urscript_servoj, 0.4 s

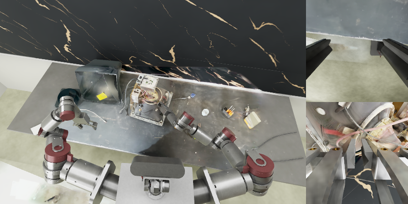R joints 151 -88 -135 -72 8 66 -90, 571 -13 200, 79 33 -52, 9 77 63, 10. L joints 36 47 -64 -114 -81 129 -69, 309 464 241, -2 0 -100, -1 -100 0, 82. Camera -101 10 1308, 52 2 -85, 6 -100 1
servoj([2.6320, -1.5369, -2.3639, -1.2565, 0.1445, 1.1463, -1.5660]) # right
rq_move(224) # right
servoj([0.6342, 0.8217, -1.1235, -1.9955, -1.4060, 2.2543, -1.2077]) # left
rq_move(1) # left

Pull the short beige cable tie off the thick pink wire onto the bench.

servoj([2.6530, -1.5541, -2.3761, -1.1869, 0.1557, 1.0971, -1.5687]) # right
rq_move(228) # right
